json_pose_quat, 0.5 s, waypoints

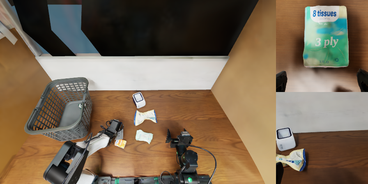R 243 -251 193, 100 -1 -6, -1 -100 -1, 98. L 297 156 38, 48 4 -88, 0 -100 -5, 78. Camera -40 -1 871, 67 -2 -74, -2 -100 1
{"right": {"position": [0.243, -0.251, 0.193], "rotation": [0.001, 0.727, -0.005, 0.686], "gripper": 0.098}, "left": {"position": [0.297, 0.156, 0.038], "rotation": [0.023, -0.968, 0.003, -0.248], "gripper": 0.078}}

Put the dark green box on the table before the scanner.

{"right": {"rotation": [0.001, 0.727, -0.006, 0.687]}, "left": {"position": [0.293, 0.164, 0.128], "rotation": [0.022, -0.961, -0.004, -0.277]}}
